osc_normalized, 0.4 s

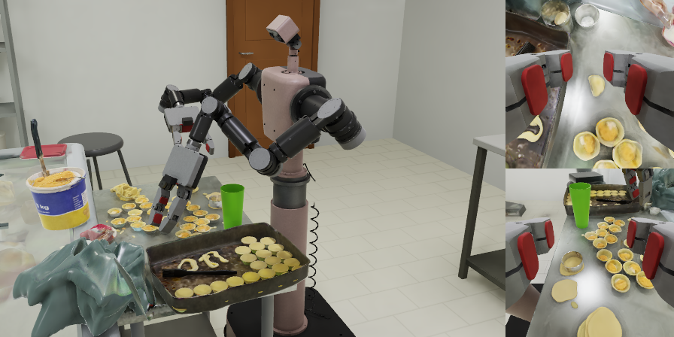R 370 -61 202, -2 91 -41, 100 1 -3, 106. L 590 325 97, 48 21 -85, 33 -94 -4, 48. Base. Camera 819 1848 845, -31 -88 -34, -94 34 0

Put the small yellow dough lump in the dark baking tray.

[0.000, 0.000, 0.000, 0.000, 0.000, 0.000, -0.99, -0.004, -0.103, -0.019, -0.011, -0.055, 0.057, 0.13, 0.000, 0.000, 0.000]
